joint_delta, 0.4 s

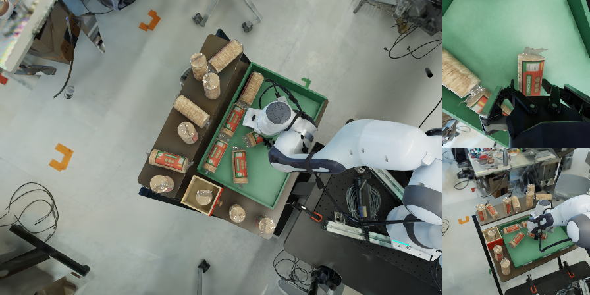R joints -7 40 5 -109 -5 149 -55, 622 -18 36, 0 2 -100, -83 55 1, 76. Camera 655 237 1225, 6 -11 -99, -85 -52 0

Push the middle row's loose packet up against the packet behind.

R505499495500490497507441
